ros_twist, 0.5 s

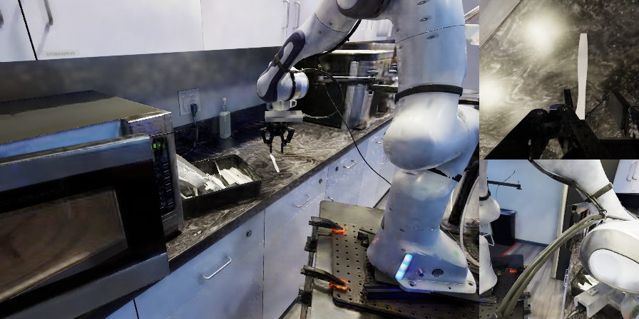R 384 -421 72, -2 2 -100, 95 32 -1, 42. Camera 232 618 497, 26 -87 -41, -96 -28 -1

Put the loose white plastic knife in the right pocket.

twist: {linear: {x: -0.004, y: -0.005, z: -0.007}, angular: {x: 0.00, y: 0.00, z: 0.00}}
gripper: {position: 0.042}
